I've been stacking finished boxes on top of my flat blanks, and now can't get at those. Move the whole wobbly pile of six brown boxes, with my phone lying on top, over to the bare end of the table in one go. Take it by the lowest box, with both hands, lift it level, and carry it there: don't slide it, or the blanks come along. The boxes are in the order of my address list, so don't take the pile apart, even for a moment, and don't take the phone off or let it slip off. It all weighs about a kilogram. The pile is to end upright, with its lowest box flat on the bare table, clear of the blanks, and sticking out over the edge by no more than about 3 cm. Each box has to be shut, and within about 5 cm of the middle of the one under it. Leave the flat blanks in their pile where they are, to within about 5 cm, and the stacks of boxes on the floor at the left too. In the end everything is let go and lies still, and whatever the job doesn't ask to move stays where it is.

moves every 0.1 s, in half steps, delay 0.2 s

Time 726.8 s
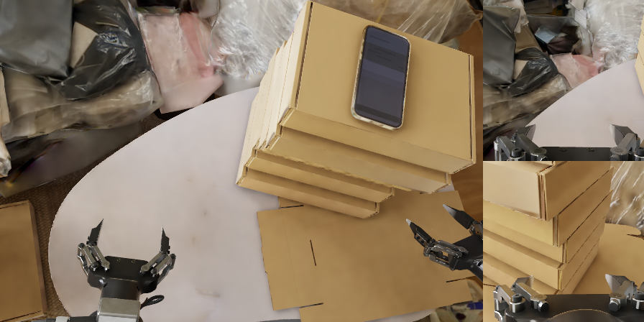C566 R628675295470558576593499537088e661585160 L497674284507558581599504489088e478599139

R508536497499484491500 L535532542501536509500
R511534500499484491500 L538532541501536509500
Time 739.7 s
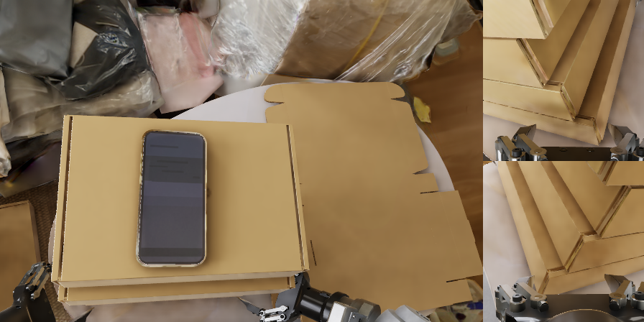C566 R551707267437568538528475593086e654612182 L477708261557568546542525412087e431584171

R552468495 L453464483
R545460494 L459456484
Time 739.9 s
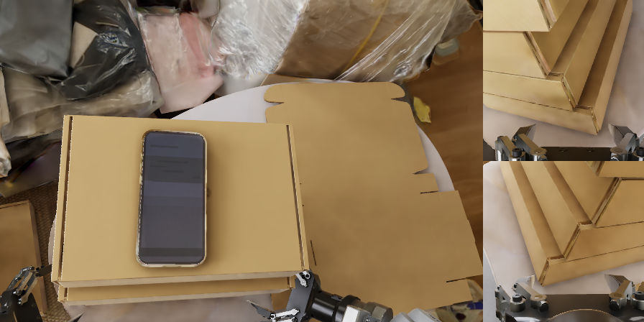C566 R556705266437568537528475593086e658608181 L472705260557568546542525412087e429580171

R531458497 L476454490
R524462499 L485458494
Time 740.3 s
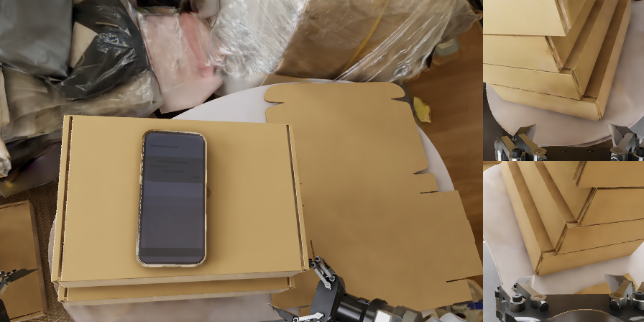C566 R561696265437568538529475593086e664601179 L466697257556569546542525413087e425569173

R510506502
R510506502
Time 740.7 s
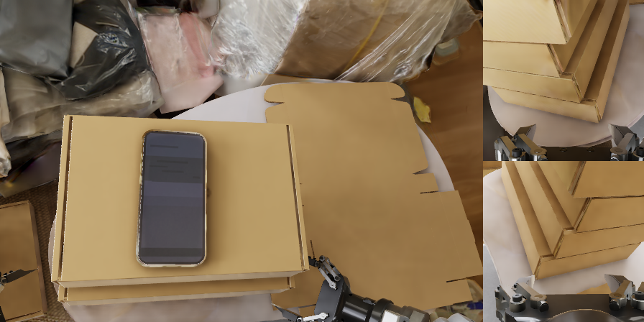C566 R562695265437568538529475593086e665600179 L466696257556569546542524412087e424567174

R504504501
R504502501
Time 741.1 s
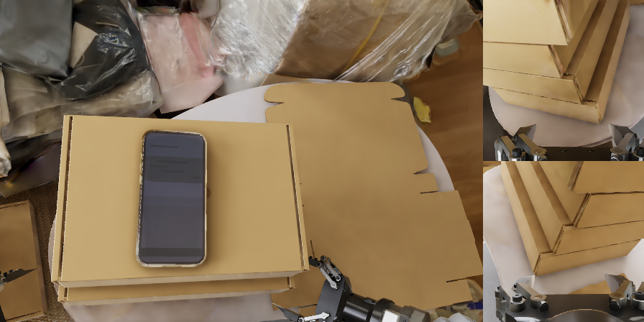C566 R563696265438569538529475593086e665600179 L466696257556569546542525412087e424567174

hold
hold
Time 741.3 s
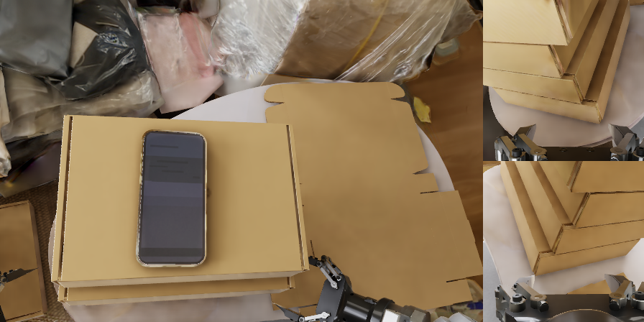C566 R563696265438569538529475593086e665600179 L466696257556569546542525413087e424567174

hold
hold
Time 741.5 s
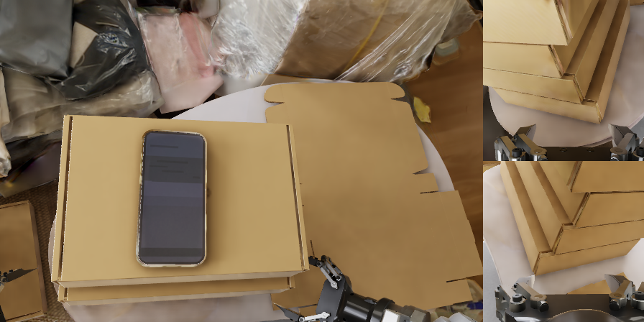C566 R563696265438569538529475593086e665600179 L466696257556569546542525413087e424567174

hold
hold
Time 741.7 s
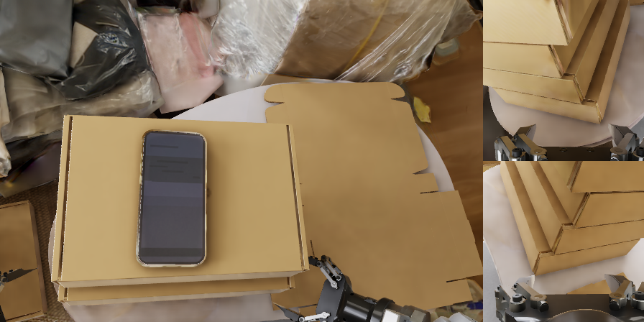C566 R563696265438569538529475593086e665600179 L466696257556569546542525413087e424567174

hold
hold
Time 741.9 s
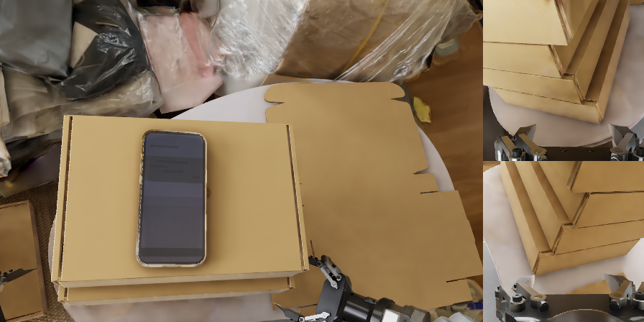C566 R563696265438569538529475593086e665600179 L466696257556569546542525413087e424567174

hold
hold
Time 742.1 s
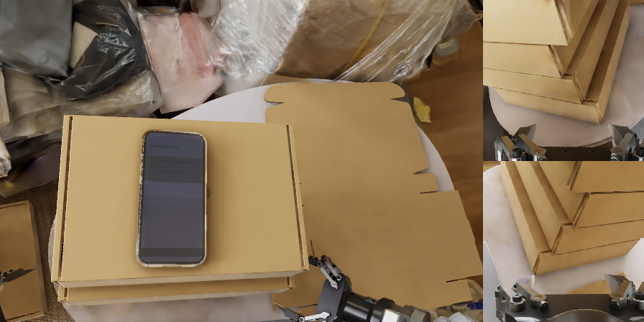C566 R563696265438569538529475593086e665600179 L466696257556569546542525413087e424567174

hold
hold
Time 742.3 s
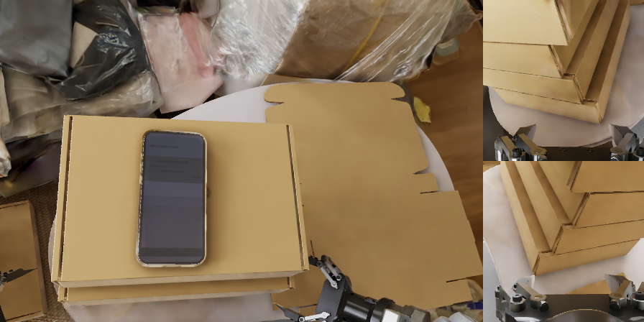C566 R563696265438569538529475593086e665600179 L466696257556569546542525413087e424567174

done
